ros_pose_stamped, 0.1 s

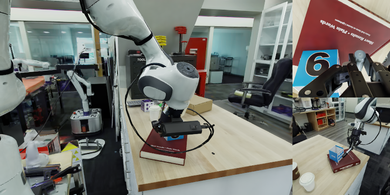R 530 104 116, 6 49 -87, -99 17 2, 21. Camera 233 -439 464, 35 89 -28, 93 -37 -1
pose: {position: {x: 0.5299, y: 0.1042, z: 0.1155}, orientation: {x: -0.621, y: 0.742, z: 0.171, w: 0.186}}
gripper: {position: 0.0206}

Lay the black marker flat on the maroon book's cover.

pose: {position: {x: 0.5299, y: 0.1050, z: 0.0820}, orientation: {x: -0.630, y: 0.728, z: 0.179, w: 0.202}}
gripper: {position: 0.0000}
